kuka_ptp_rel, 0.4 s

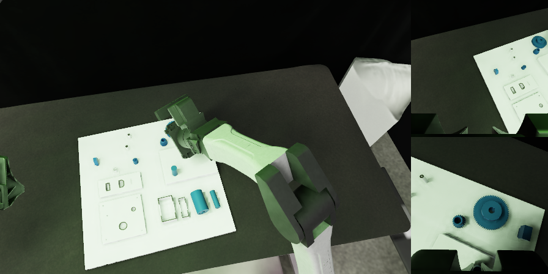R joints 27 119 85 -18 0 1, 443 -28 34, 53 26 -80, 44 -90 0, 9. L joints 28 84 81 -55 32 38, 326 349 207, 64 -25 -73, -34 -94 3, 35. Camera 14 -4 827, 50 -9 -86, -19 -98 0

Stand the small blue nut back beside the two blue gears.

R: PTP_REL {A1 0.07, A2 -4.08, A3 -1.13, A4 0.28, A5 0.00, A6 -0.25}
R: GRIP(31.4)
L: GRIP(34.1)
